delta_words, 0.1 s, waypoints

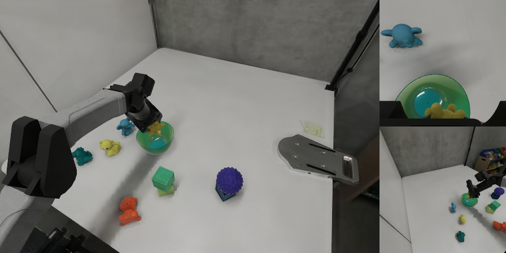R -158 541 528, -7 83 56, 73 -34 59, 43. Camera 668, -2 72 69, 100 3 0

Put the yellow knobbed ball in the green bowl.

R left 1 down 19 away 13 tipaway 2 ccw 1 tipleft 1 close 10
